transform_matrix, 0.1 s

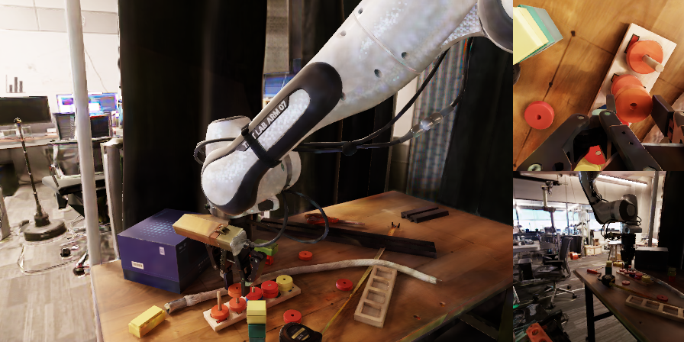R 597 98 60, 0 0 -100, 98 21 0, 35. Camera 121 479 461, 71 -66 -25, -69 -73 -3
matrix: -0.210 0.978 -0.001 0.597 0.978 0.210 -0.005 0.098 -0.004 -0.002 -1.000 0.060; gripper: 0.035

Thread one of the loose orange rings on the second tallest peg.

matrix: -0.212 0.977 0.002 0.597 0.977 0.212 0.000 0.099 0.000 0.002 -1.000 0.057; gripper: 0.000
